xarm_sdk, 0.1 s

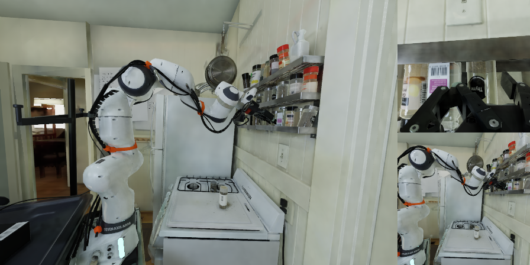R 709 -138 525, 74 -44 -50, 51 86 0, 51. Camera 50 -588 506, 44 89 -8, 90 -44 5
arm.set_servo_cartesian([709.3, -138.3, 524.9, 180.0, 60.0, 149.1])
arm.set_gripper_position(503)

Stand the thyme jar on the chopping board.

arm.set_servo_cartesian([725.5, -139.7, 524.0, 179.8, 60.0, 149.3])
arm.set_gripper_position(509)
